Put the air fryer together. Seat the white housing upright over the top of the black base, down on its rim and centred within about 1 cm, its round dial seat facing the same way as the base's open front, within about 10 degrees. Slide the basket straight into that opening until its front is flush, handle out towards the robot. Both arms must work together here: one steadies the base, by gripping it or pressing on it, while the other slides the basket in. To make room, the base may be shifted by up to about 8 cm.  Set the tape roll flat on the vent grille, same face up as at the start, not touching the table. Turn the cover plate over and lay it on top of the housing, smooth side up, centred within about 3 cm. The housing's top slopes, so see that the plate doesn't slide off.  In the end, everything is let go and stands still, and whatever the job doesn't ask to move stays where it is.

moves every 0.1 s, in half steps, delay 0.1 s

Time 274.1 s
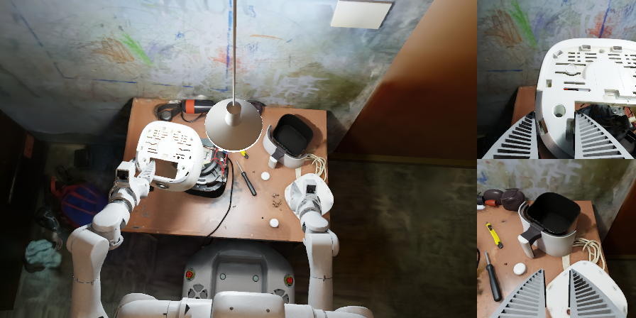C570 R566851352502577564600503493033e554784220 L431798359508563577599500490051e403764222

R495536522492500498490 L542486526e482490539
R493548524488500499490 L552494527
R492558529486500499494 L568490532
R495534522492500498500 L542486526e485490543
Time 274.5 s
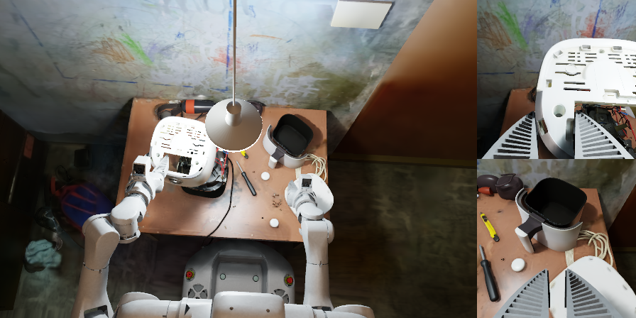C570 R564860356502581558600502493022e553784230 L442798363508563577599500490051e402765231

R495538524490500499489 L537500522e474474528
R494552526488500499489 L537518520
R492552531488500499495 L539522520
R497530524494502498500 L521506517e483482523
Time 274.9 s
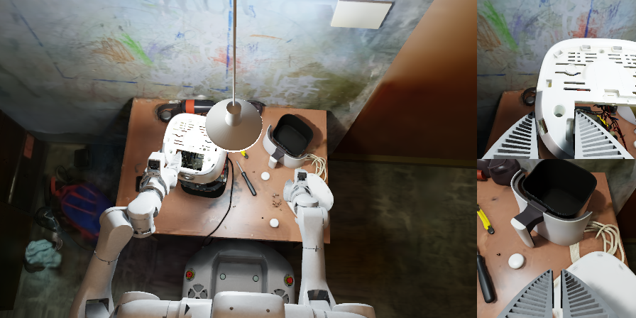C570 R562870360502586551600502493010e552784240 L451801367508563577599500489051e400764237

R499522522496502498490 L507496510e471468514
R501524520494500498490e508496538 L496494504
R503524520494500498500e512496537
R501518520
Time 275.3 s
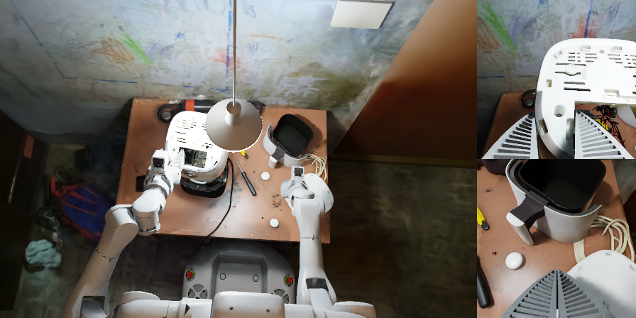C570 R561876363502588547600501493000e551783247 L453801369508562578599500490051e398760240

R499514516498500500500 L504498500e482478505
R499512512 Le480476505
R499508512498500500500
R499508510
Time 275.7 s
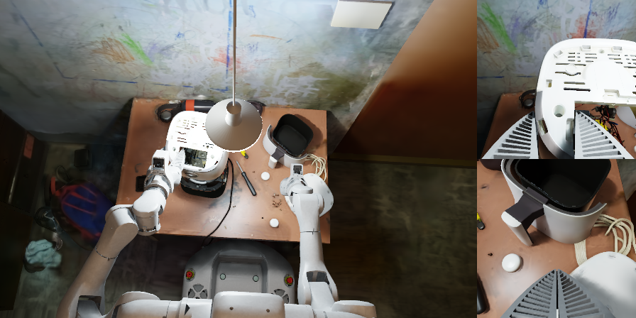C570 R561880365502589545600501493000e552782252 L453801369508562578599500490051e396758240

R499506510498500500500
R496508508
R497506510498500500500 Le488484505
R500502508 Le490486503
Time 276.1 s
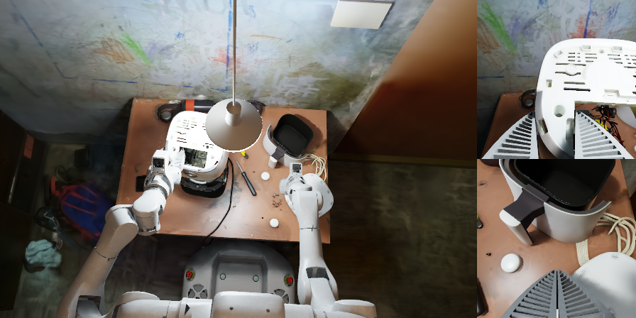C570 R560882365502590543600501493000e552782254 L453801369508562578599500490051e395758240

R502498506
hold
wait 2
L500520500
L502538500
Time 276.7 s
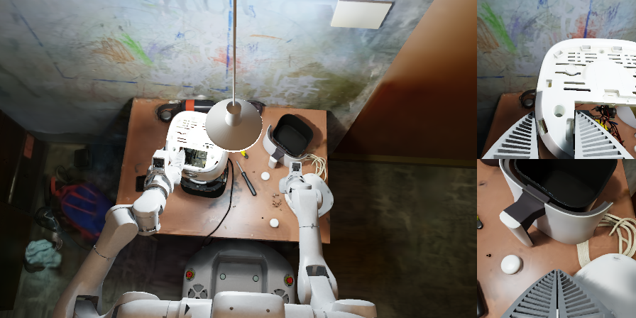C570 R560882366502590543600501493000e552781255 L453801369508562578599500490051e395757240

L502560498
L504570498498498498490
L502560496e515518485
L500558498e515518483
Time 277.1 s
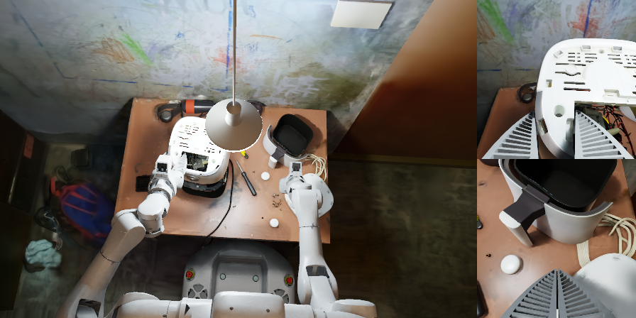C570 R560882366502590543600501493000e552781255 L453813369508563578600500490051e396758238

L502566500
L502556498
L498552500
L498554502
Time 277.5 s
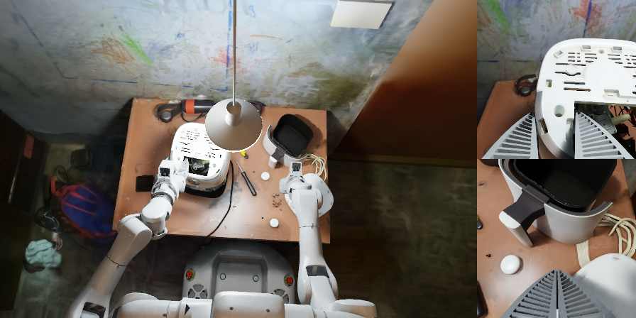C570 R560882366502590543600501493000e552781255 L454824368508563577600500491051e398760236

L498550500
L498538502
L498532502
L498528502
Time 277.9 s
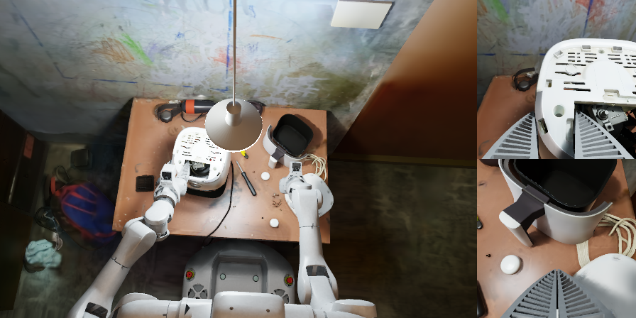C570 R560882366502590543600501493000e552781255 L454834368508563577600500491051e399761236

L500516502
L500512502
L500512504
L500512502
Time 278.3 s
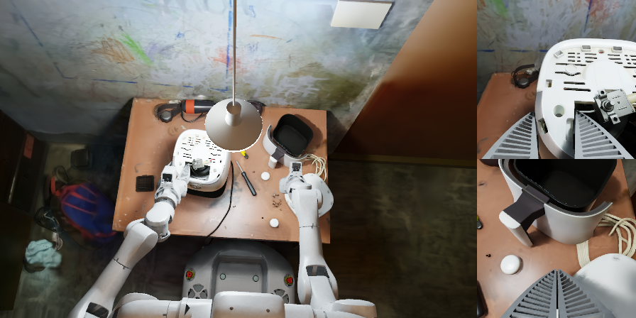C570 R560882366502590543600501493000e552781255 L453838368507563577600500491051e399762236

L500510502
L500502504
L502504502
L502506504
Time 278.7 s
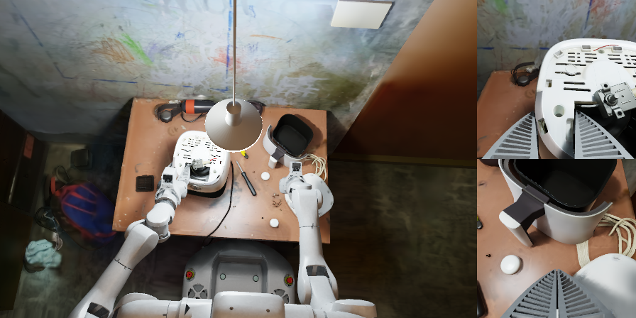C570 R560882366502590543600501493000e552781255 L453841368507563577600500491051e399762236

L502508504
L500506502
hold
hold
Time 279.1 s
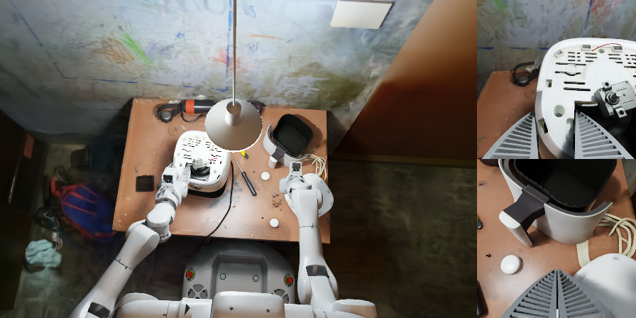C570 R560882366502590543600501493000e552781255 L453842368507563578600499491051e400763236

hold
hold
R500512504 L502502500500500500520
R500522508 L502502500500500500520
R503538514 L500500498500500500519
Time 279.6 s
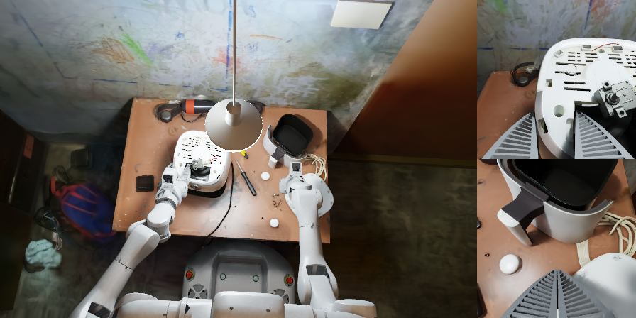C570 R560884366503590543600501493000e552781256 L454842368508563578600500491057e400763236

R503550518 L498496500500500500505
R501550516 L497480482
R499542514 L498468464
R500528506 L499464444
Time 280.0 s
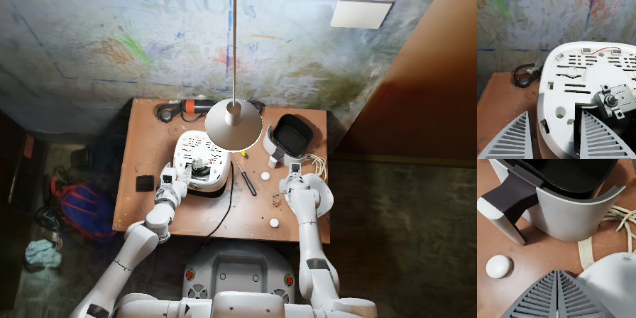C570 R561893369503590543600501492000e553780260 L453839367507562578600499491068e399761234

R504516498 L498460436
R504510496 L501470446
R503506488 L501472446
R505504478 L497464442
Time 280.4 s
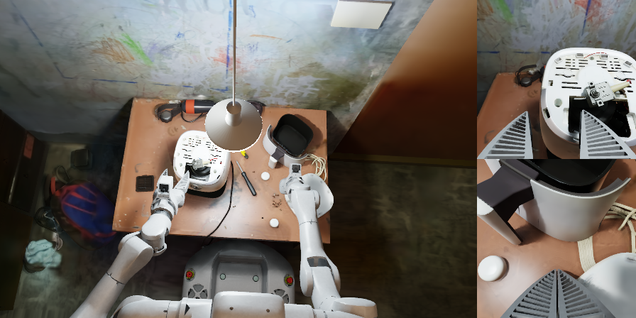C570 R562896369503590543600501492000e554780261 L452831358507562578600499491068e396756225

R505504476 L501468442
R504506466 L504488462
R506506460 L503500484
R507506453 L500502496
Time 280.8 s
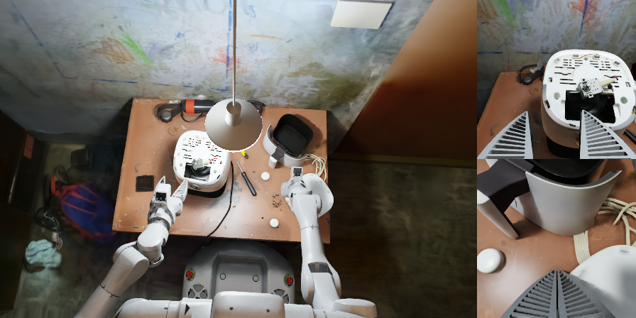C570 R564896365503590544600501492000e555781257 L452825350508562578600499491068e394752219

R507506451
R505502452
R503500456
R500472472
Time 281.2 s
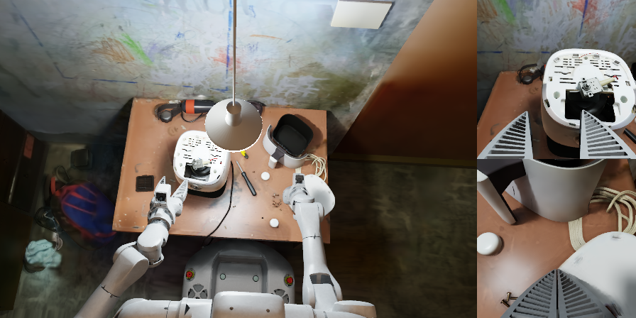C570 R565895358503590544600500493000e555783249 L452826350508562578600499491068e394752219

R497444486
R496454496
R508464496498506500514
R520460497498512500506
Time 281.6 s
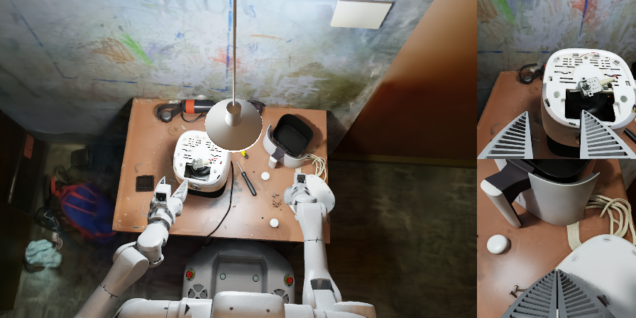C570 R566887357503590544600500492001e555784246 L452826350508563578600499491068e394752219

R542468502500522502511
R558484505500530502506
R538494502500522500505
R534494506500520502511
